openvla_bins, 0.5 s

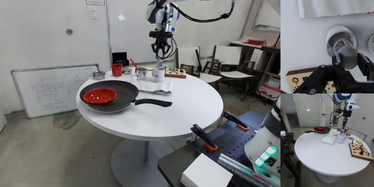R 137 -247 991, -2 89 46, -94 -18 30, 34. Camera 417, 3 -88 -47

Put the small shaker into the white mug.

127 164 150 128 128 128 0
